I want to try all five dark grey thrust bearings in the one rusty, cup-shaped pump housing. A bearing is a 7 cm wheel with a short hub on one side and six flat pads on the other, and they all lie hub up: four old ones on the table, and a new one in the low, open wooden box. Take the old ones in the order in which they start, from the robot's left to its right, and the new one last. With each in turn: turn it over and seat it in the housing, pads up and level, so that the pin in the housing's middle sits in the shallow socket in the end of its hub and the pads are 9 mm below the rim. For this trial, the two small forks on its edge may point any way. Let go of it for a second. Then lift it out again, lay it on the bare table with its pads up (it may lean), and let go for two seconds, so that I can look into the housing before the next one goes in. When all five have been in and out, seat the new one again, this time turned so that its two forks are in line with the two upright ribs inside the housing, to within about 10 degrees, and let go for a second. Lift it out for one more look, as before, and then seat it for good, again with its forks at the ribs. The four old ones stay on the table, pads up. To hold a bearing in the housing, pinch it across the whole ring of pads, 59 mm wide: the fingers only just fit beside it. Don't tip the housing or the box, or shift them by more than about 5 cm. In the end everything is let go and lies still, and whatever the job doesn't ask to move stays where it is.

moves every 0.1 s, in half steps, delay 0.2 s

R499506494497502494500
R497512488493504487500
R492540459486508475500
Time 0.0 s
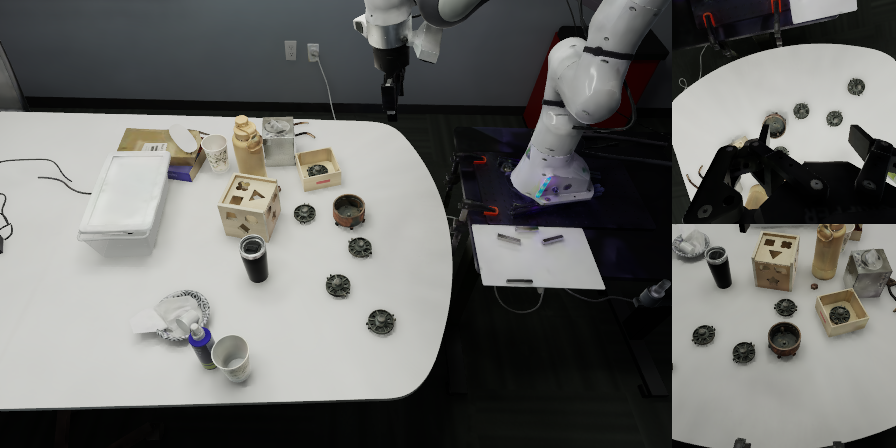C551 R535664465517599498477502403088e640575484

R484564434481514464500
R473592405480516458500
R463612386478516454500
R460624371481516452500
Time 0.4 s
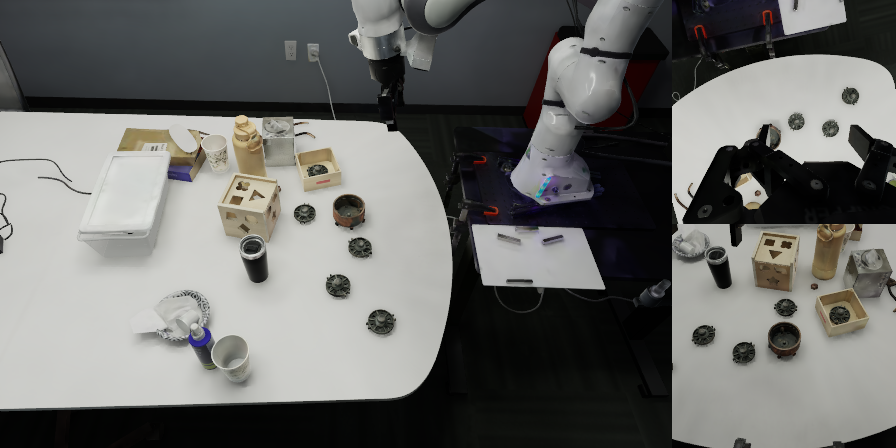C551 R535672459528595490473498404088e629577484

R457626365483514452500
R455628363485514452500
R455626363484514454500
R455630367484514456500
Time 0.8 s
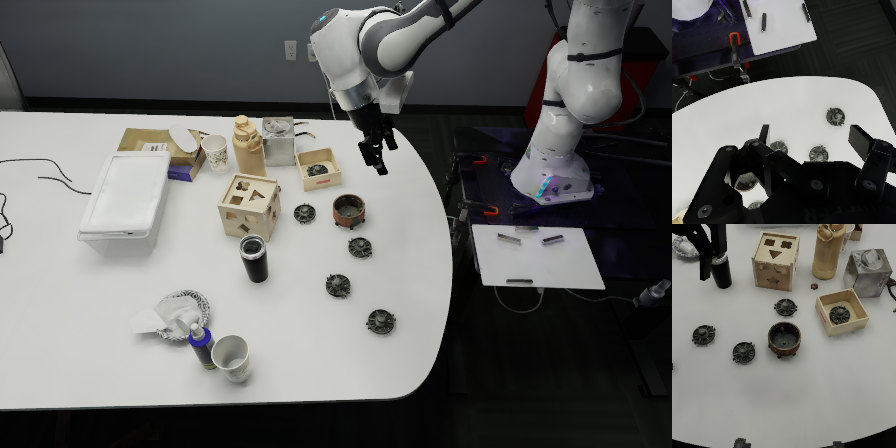C551 R531692441547586479466496406088e606585482

R456634371486512456500
R460642379488512459500
R463650384490510461500
R468660394491510465500
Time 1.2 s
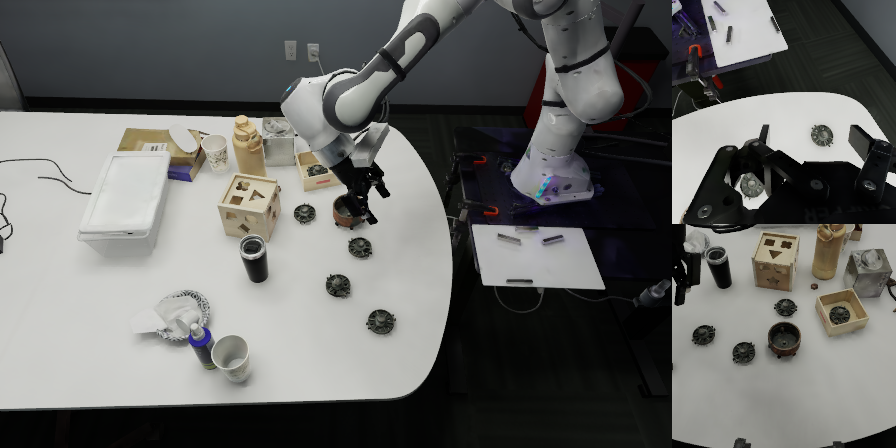C551 R528710425560575471461496408088e586600479

R472666401491508469500
R476670413493508473500
R480674422494506475500
R484670434496506480500
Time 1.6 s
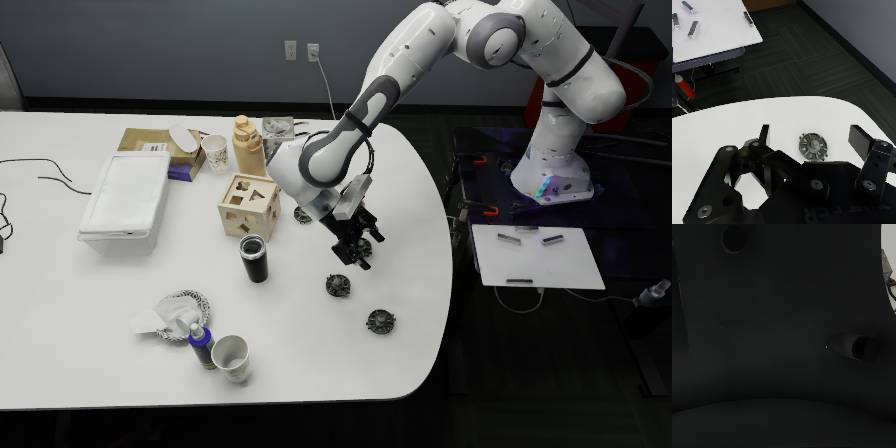C551 R526739409570563466457498410088e570628473

R488668442496506483500
R490646457497504490500
R491626467499504492500
R490590477
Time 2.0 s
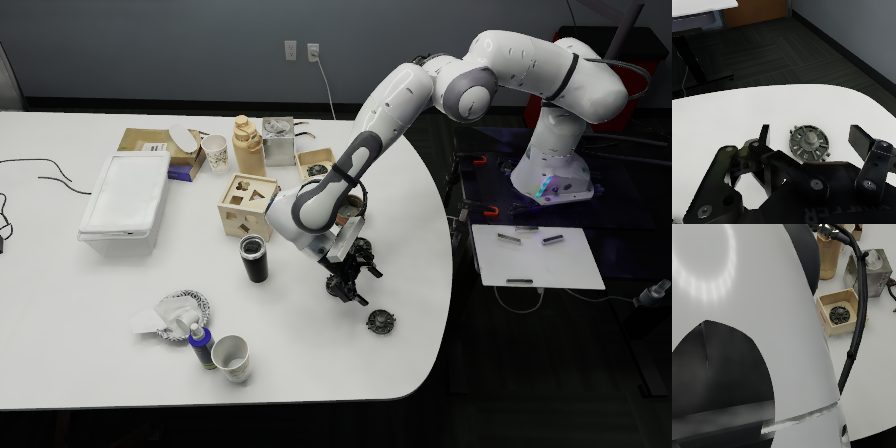C551 R527765402574556463456499410088e565655468

R488562483
R487530489
R487510493
R488498495
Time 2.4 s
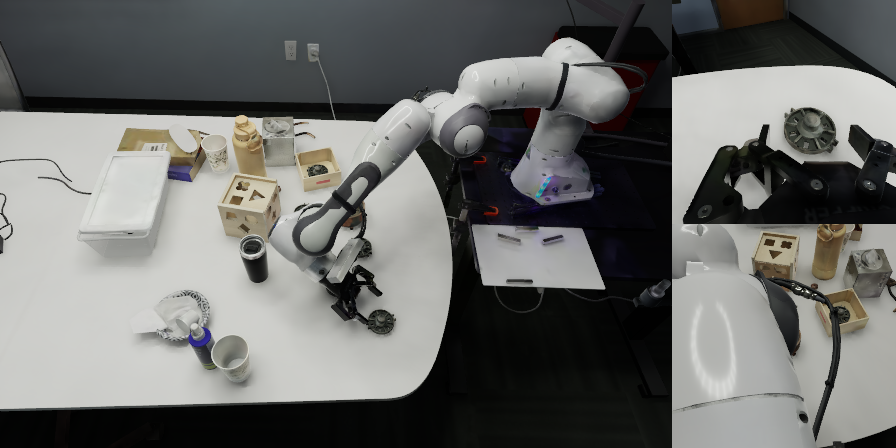C551 R527778399575554461455499411088e567672465

R490492497
R494492497
R498494498
hold
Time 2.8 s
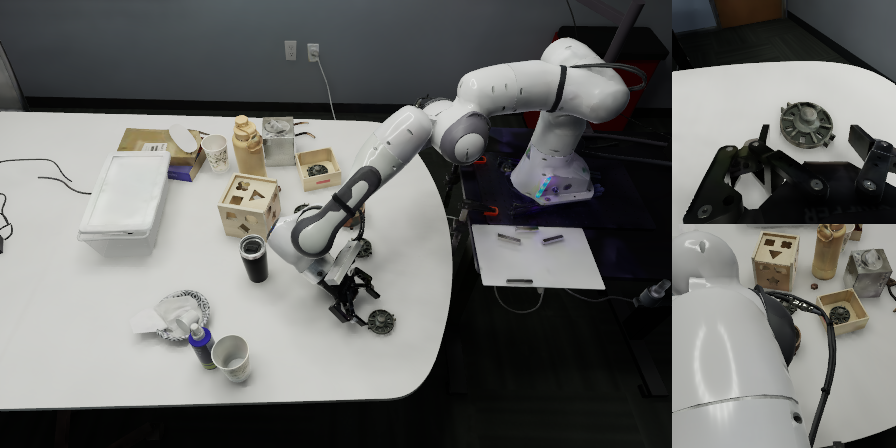C551 R526778399575554461455499411088e568676465

hold
hold
R500502504
R500502504
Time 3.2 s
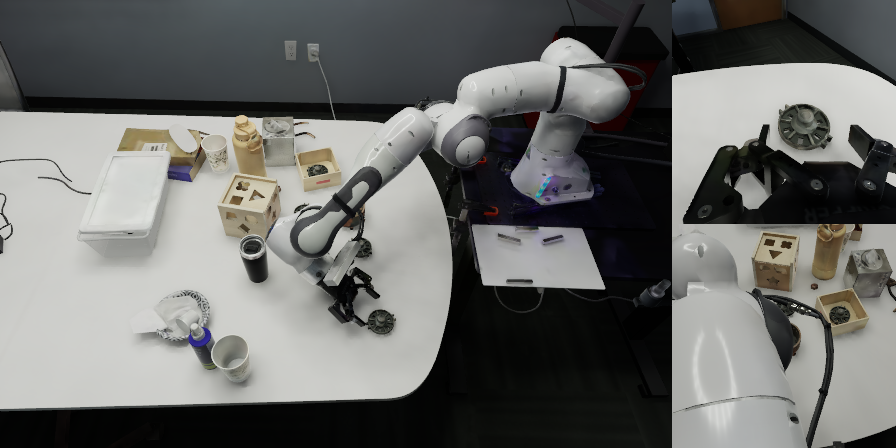C551 R526777398575554462454500411088e568678464

hold
hold
hold
hold
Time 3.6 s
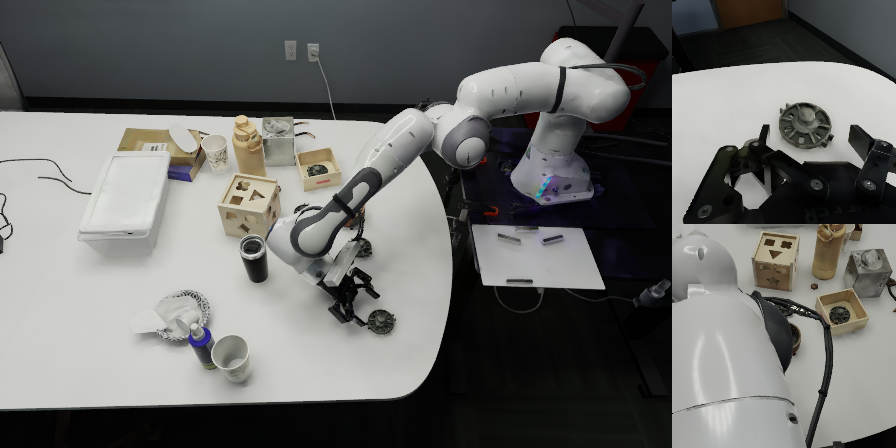C551 R526778399575554462455500411088e569678464

R506504499
R511510495
R523522488
R536534481
R543536476
R545534474
R538520478
R530508485
